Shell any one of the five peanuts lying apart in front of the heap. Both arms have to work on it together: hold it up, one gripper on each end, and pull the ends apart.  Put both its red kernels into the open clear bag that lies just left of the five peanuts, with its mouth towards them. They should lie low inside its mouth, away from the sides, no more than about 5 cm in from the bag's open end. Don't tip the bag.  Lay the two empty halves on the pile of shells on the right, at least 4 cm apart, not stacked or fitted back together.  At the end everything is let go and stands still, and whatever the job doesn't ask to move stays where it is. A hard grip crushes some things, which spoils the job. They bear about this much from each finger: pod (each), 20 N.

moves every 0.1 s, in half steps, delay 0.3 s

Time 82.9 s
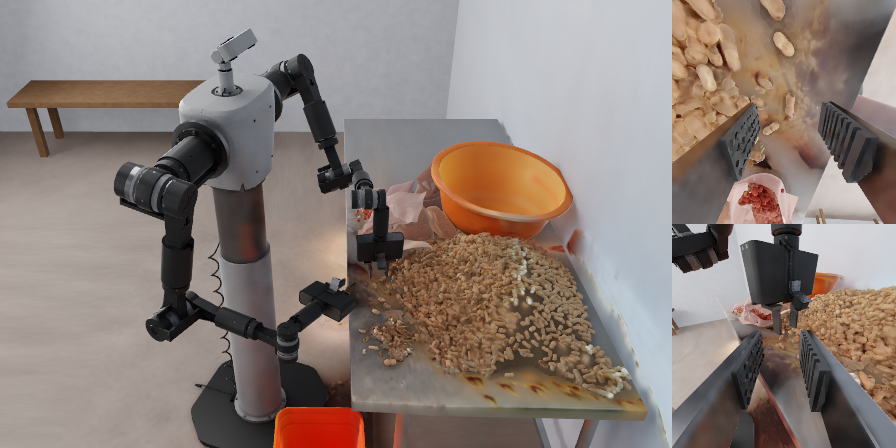C535 R510798601557513581582501443028e391801576 L533816631500600501401500488045e513766711

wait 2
L499506499
L497514497500502500500
L496526496500506500478
L494536497500506500478
L496536499501504499491
L496532499500504500500
L497520500
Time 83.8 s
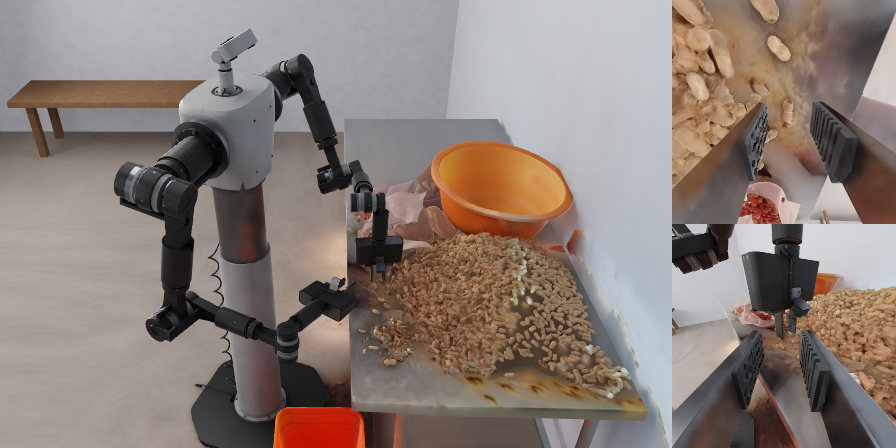C535 R510798601557513581582501443028e391801576 L532821630500600500400500492025e512767711

L500512503
L500506500
hold
hold
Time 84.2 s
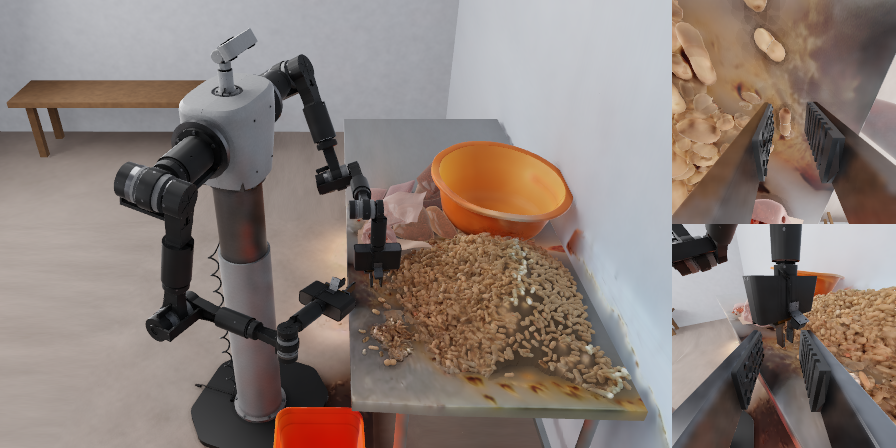C535 R510798601557513581582501443028e391801576 L532825630499600500400499493024e511768712

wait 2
L501504501
L501508501
L503514503501498499500
L503520503
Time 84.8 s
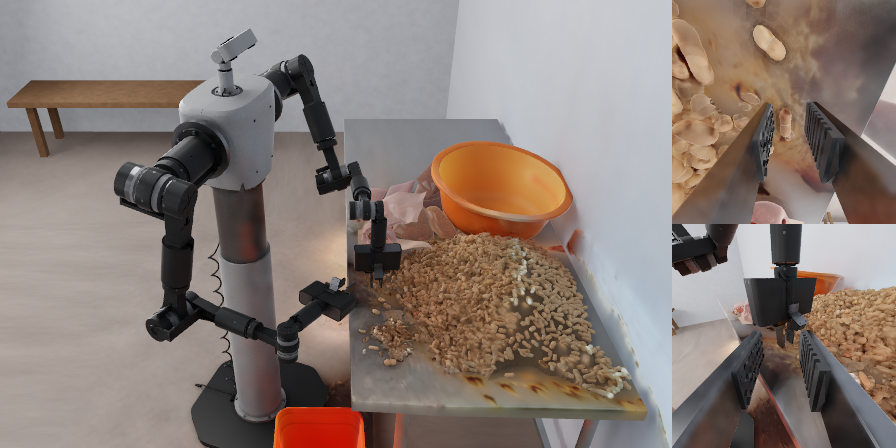C535 R510798601557513581582501443028e391801576 L532825630499600500400499493024e511768712

L501520501
L501518501
L500512500
L500506500
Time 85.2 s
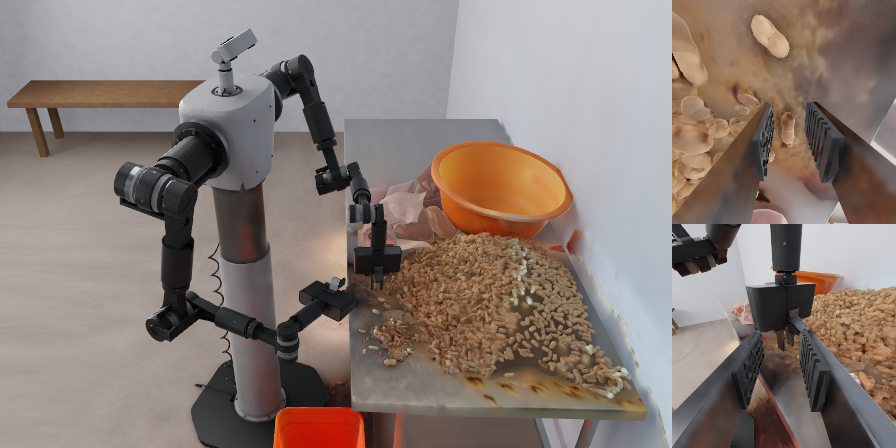C535 R510798601557513581582501443028e391801576 L533829630500600500400500492024e511769712

L500502500500500500495
L499500501499500501495e490506499
L499500501500500500494e491506497
L499500499500498500494
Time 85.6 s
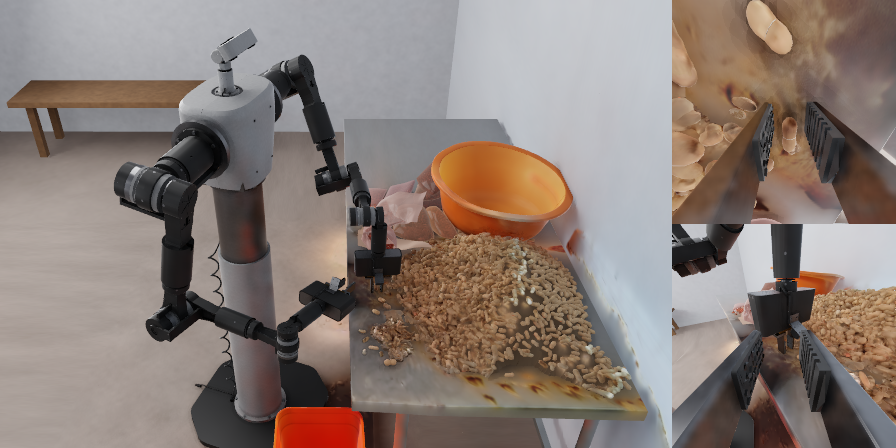C535 R510798601557513581582501443028e391801576 L533830630500600500400500492021e510769713

L501498499500500500494
L500500500500500500494
L500500500500500500495
hold
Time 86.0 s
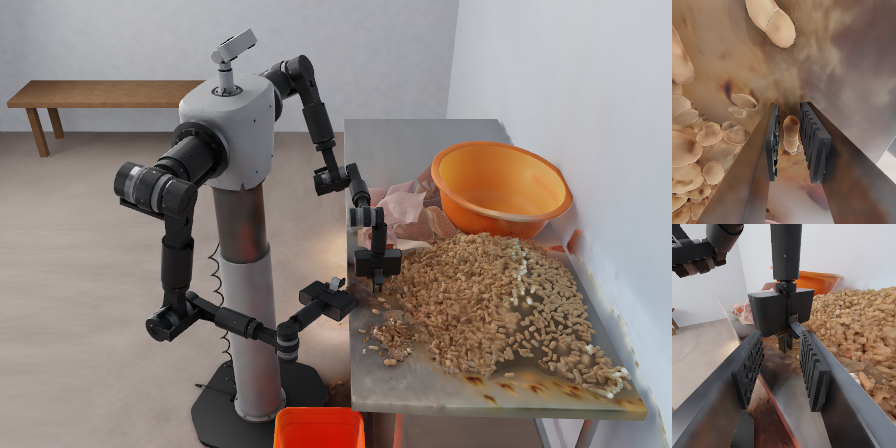C535 R510798601557513581582501443028e391801576 L533831631500600501400500492013e510770713

hold
L500500500500500500507
L500494500
L500486500
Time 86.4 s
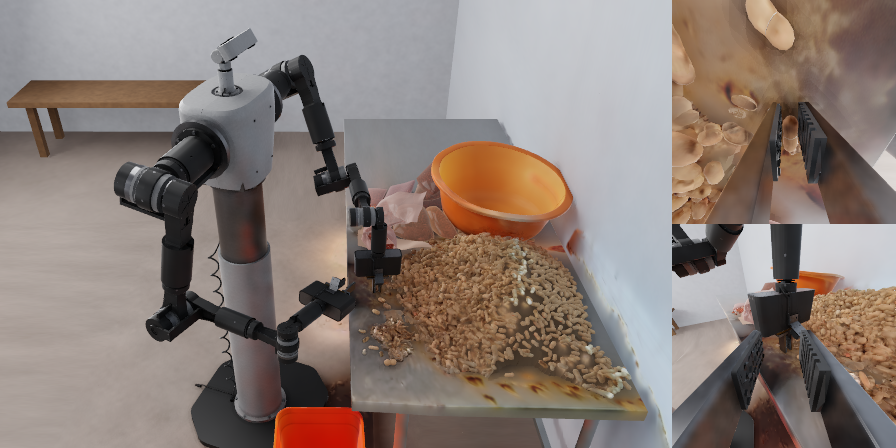C535 R510798601557513581582501443028e391801576 L533831631500600501400500492013e510770712

L501472501500486500500
L503464506500470500500
L504460507499446501500
L504460510497426500500
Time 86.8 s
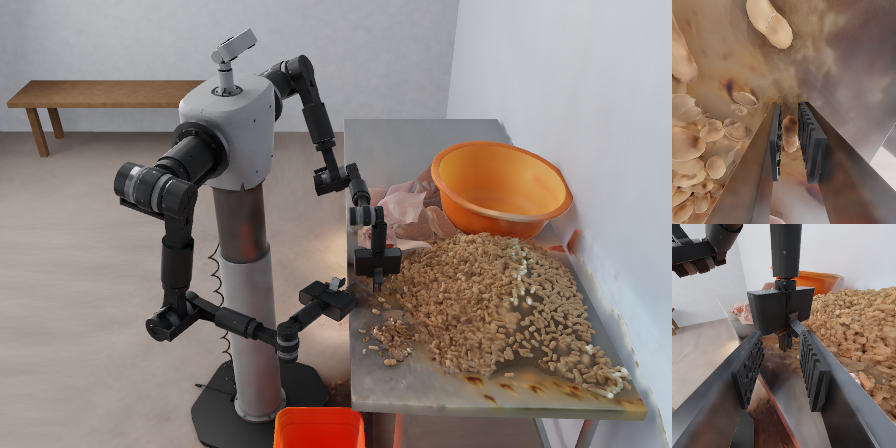C535 R510798601557513581582501443028e391801576 L533828631500600501401500488013e509770712

L503464511499410499500
L503466514499400501500e486506495
R501500504 L502468513497398503500e491504497
R504502507 L510468518500398500500
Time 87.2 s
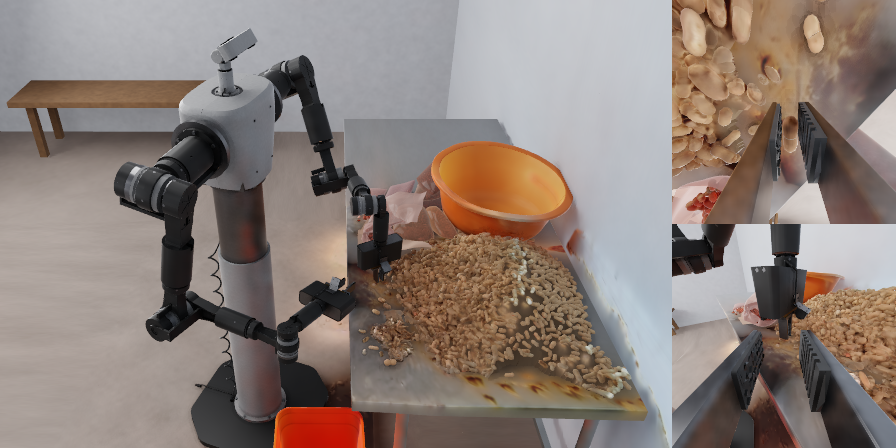C535 R510798601557513581582501443028e391801576 L535820634501600501421502439013e506771711

R516502524 L506468517500398500500
R528502541 L502466513499398501500
R542502563 L503466514499398501500e507496501
R554502577 L509466517500398500500e513496507
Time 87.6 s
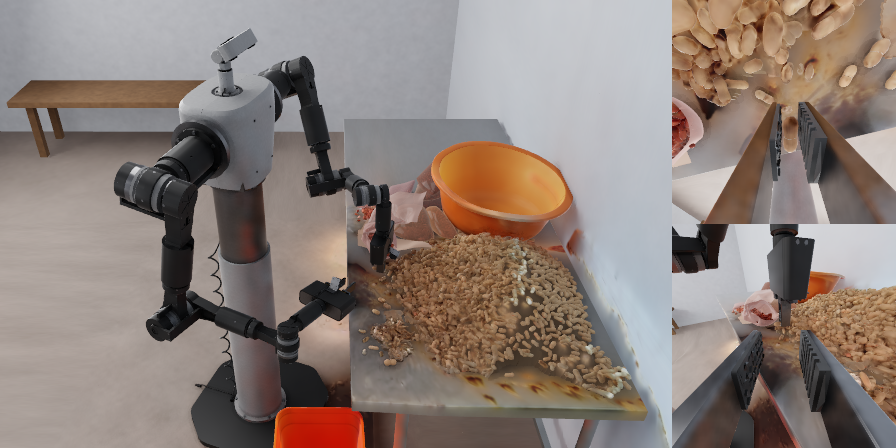C535 R512799604557514581582501443028e393800579 L536812638500600501498501400013e502772709

R557500585 L510468515499408499500
R557500585 L509474514499418499500
R552500578 L503482508500442500500e511496505
R546500570 L503486506500464500500e517494508
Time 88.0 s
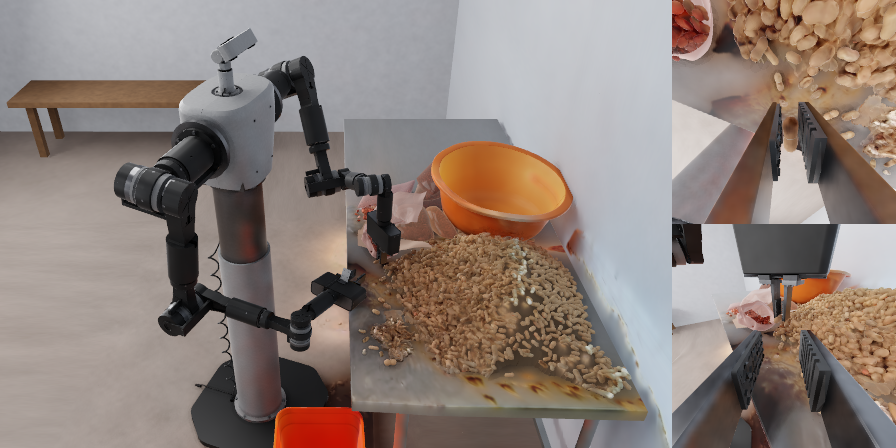C535 R521800617557514581582500442028e399799586 L538806641500600501560500420013e502772708

R535500550e524494504 L506492506500482500500
R525498535e515498490
R509504517 Le531492519
R503502508 Le541490526
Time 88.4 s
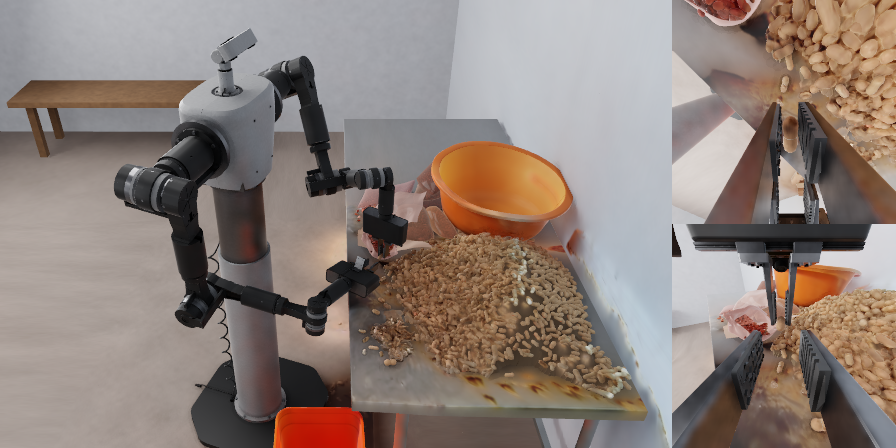C535 R530800632557513581582500443028e405797592 L538803642500600500583500444013e504771709

L507500504
Re500502489
Re500502489 L496500499
hold
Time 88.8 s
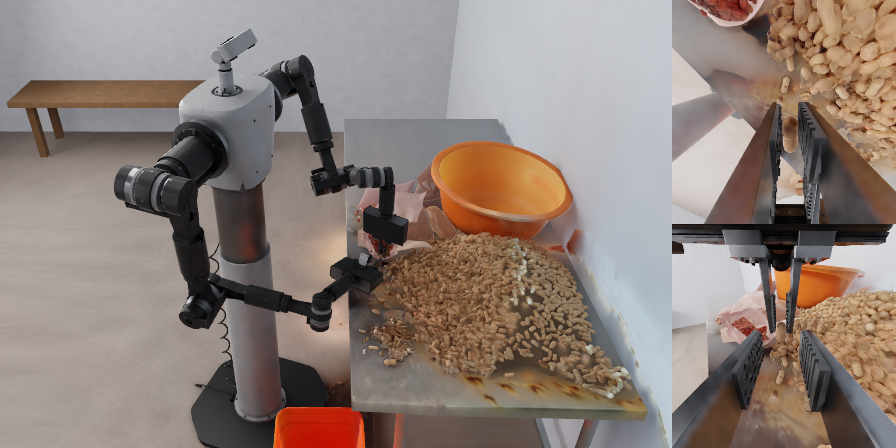C535 R532801633557514581582500443028e406797591 L538803643500600500582500443013e507771711

hold
hold
hold
hold
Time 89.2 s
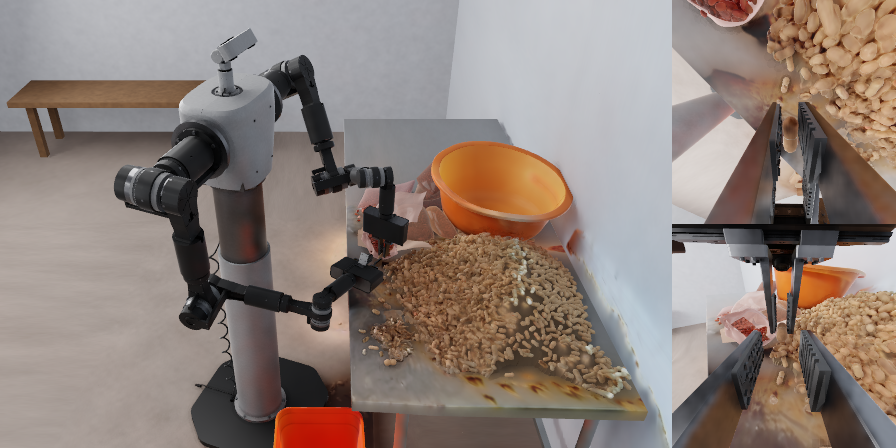C535 R532801634557514581582500443028e406797590 L538803643500600500582501443013e508770711

hold
hold
R503500503
R504500507
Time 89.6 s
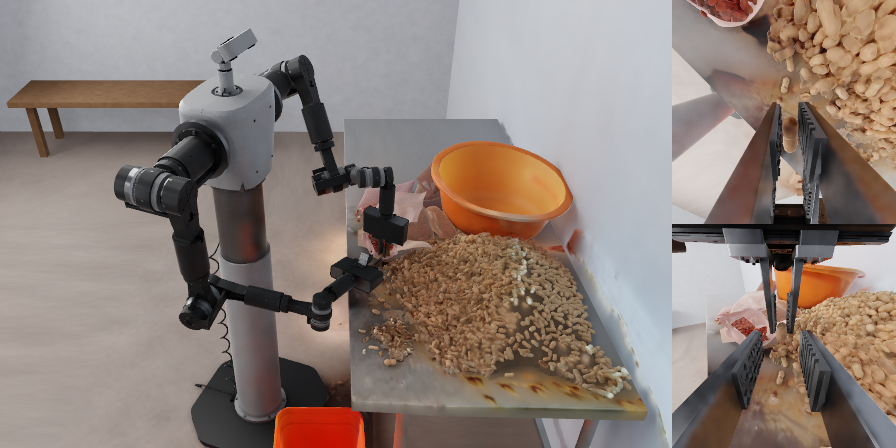C535 R532801634557514581582500443028e407797590 L538803643499600500582501443013e508770712

R510500515
R513500521e510498493
R515500522e511498488
R512504520
R510502515
R507500510
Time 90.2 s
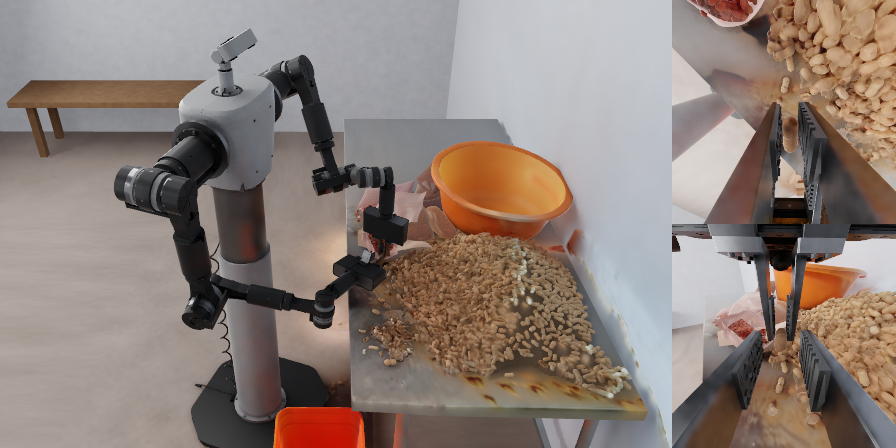C535 R534801637557514581582500443028e408797590 L538803643499600500582501443013e508770712

R503498506e504500490
Re501502487
hold
hold
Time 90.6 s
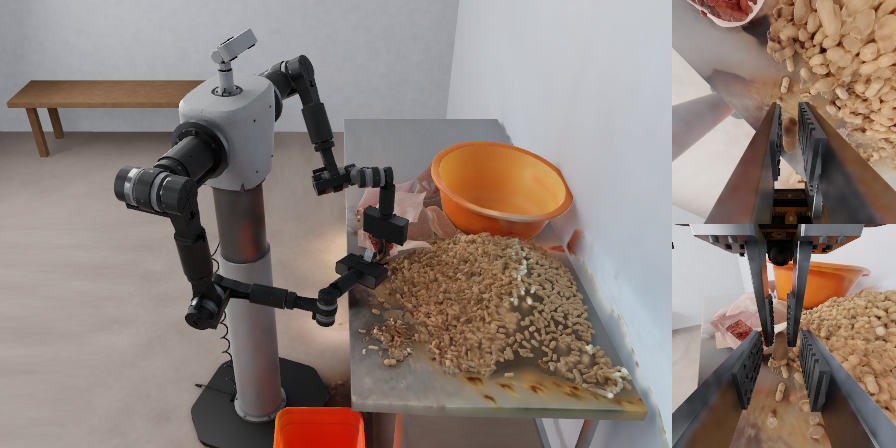C535 R536801640557513581582500443028e409796590 L538803643500600500582501443013e508770712

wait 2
R500500500500500500495
R500502500500500500495
R500500500500500500494
R500500500500500500494
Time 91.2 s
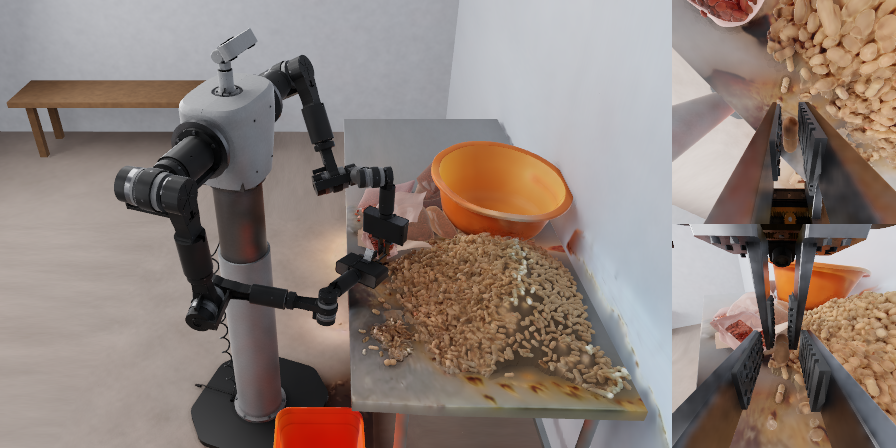C535 R536801640557514581582500443025e409797589 L538803643499600500582501443013e508770712

R500500500500500500494
R500500500500500500494
R500500500500500500494
R500500500500500500494
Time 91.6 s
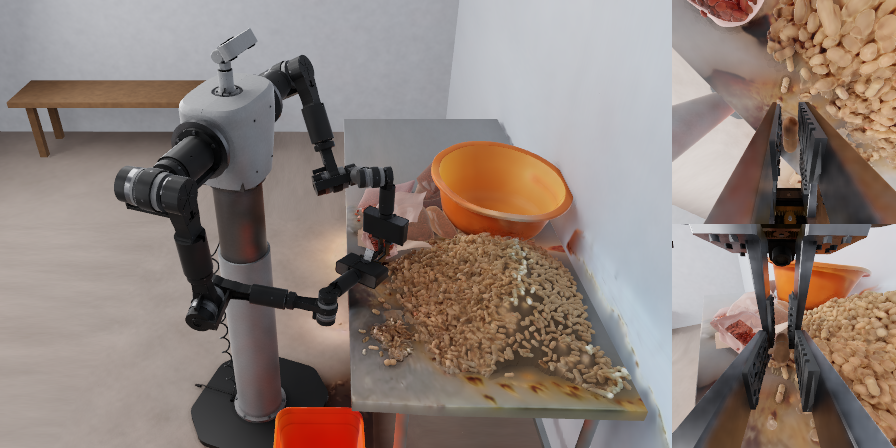C535 R536802640557514581582500443018e409797589 L538803643499600500582501443013e508770712

R500500500500500500495
hold
hold
hold
